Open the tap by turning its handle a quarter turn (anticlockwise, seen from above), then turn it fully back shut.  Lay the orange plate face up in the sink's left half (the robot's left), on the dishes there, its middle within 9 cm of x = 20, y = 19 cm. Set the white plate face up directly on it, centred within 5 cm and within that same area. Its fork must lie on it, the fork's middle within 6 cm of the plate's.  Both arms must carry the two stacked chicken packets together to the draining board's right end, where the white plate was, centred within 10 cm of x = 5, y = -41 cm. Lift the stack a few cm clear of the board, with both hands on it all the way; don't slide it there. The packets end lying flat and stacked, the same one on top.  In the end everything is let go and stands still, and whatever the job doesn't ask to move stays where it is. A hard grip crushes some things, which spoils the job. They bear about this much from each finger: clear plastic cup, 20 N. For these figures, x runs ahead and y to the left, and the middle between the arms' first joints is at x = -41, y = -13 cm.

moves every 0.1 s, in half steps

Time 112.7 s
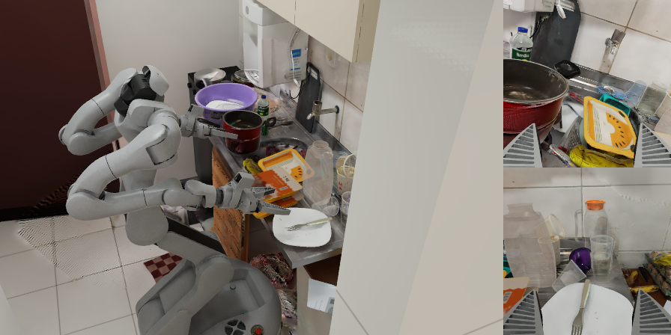C535 R529765580586534537538503408119e371723538 L479766699586537535547471416119e334722625

L508494501501502498484
L518490503503506499484
L537480504505512498477e499546566
L554466505507516494485e503560588
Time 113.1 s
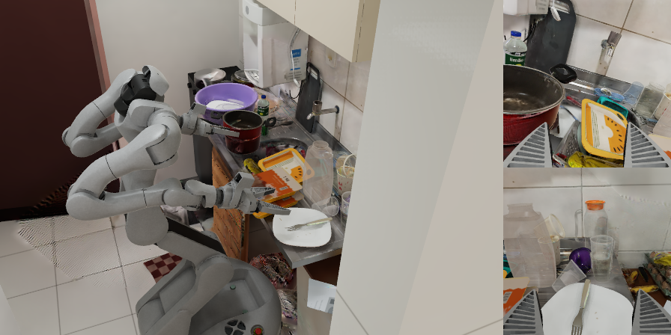C535 R529765580586534537538503408119e371723538 L483764701588535532542473413089e335728631

L565460505509520493482
L566460508509520493489
L562464506507518494500
L563468510507518494500e545560590
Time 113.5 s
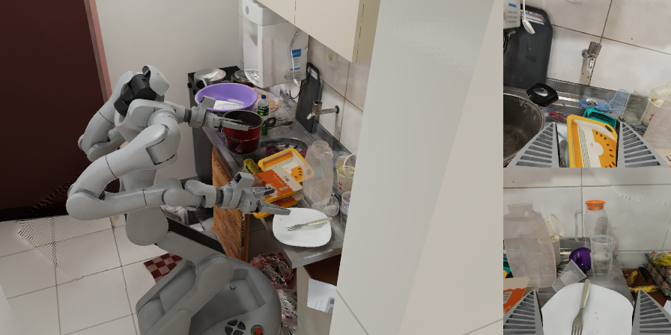C535 R529765580586534537538503408119e371723538 L495757702593530522529476407074e342742647

L567468515509520493500e549554602
L568470519511520494500
L570472520509518495500
L570476524509518495500
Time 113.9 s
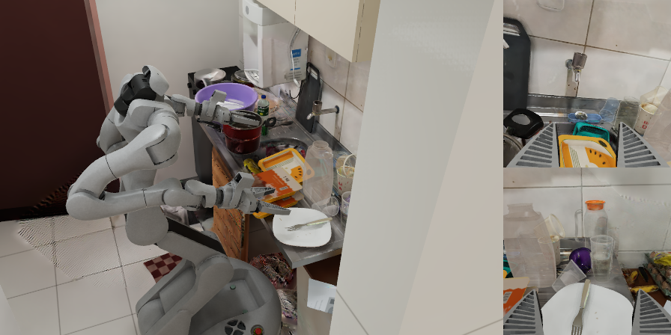C535 R529765580586534537538503408119e371723538 L509752706596526511516481403074e353751666

L569478526510520496500
L543486517505512498500
L544488520505512498500
L557490523508516497500
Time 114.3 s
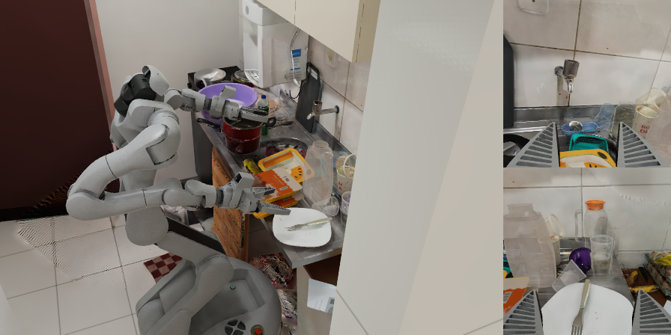C535 R529765580586534537538503408119e371723538 L519750710597524501505485401074e362752680

L569486532510518496500
L546488525508512497500
L545488527508510497500
L560488529508516497500
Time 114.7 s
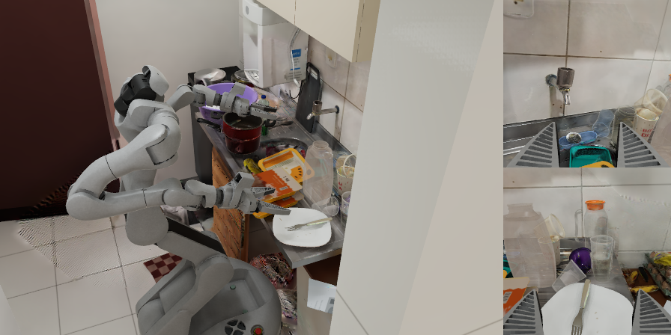C535 R529765580586534537538503408119e371723538 L530748714597522492494490401074e371750693

L567484538510518496500
L545486532508510497500
L546486530508510497500
L558488528508516497500
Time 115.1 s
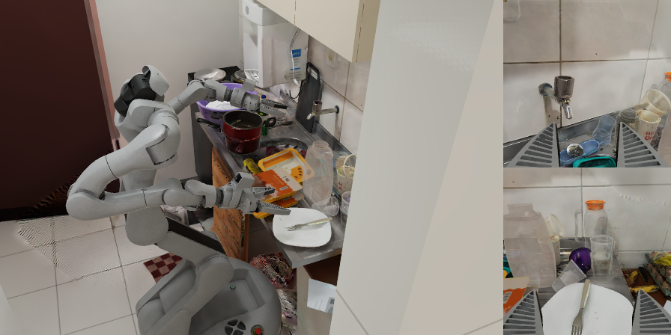C535 R529765580586534537538503408119e371723538 L541747719596521482483495402074e381746704

L566482540510516496500
L547482534508510497500
L545482533508510497500
L550488527508512497500
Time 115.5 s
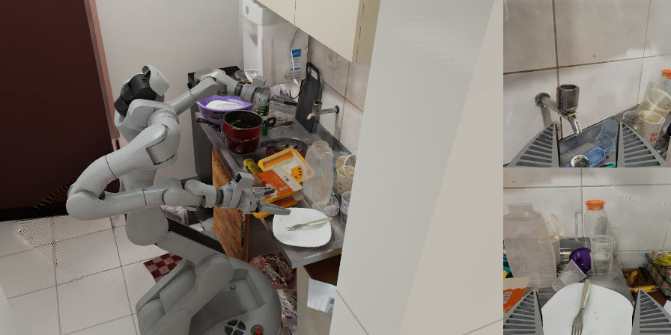C535 R529765580586534537538503408119e371723538 L551746723594520474473500404074e392740713

L547482532507510494500
L537482526506508496500
L530486523505506498500
L525488519505506498500
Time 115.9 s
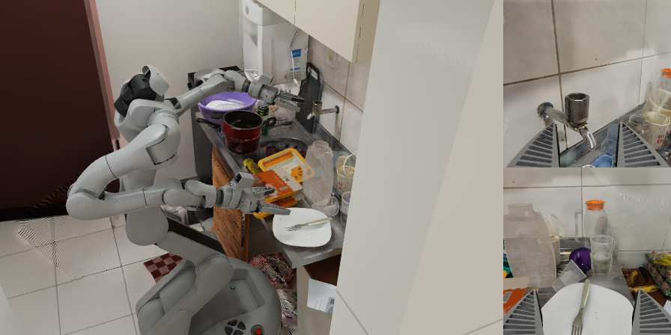C535 R529765580586534537538503408119e371723538 L558744727593520469467504406074e401735717

L522490515503504497500
L518490514503504497500
L513494510
L511494509
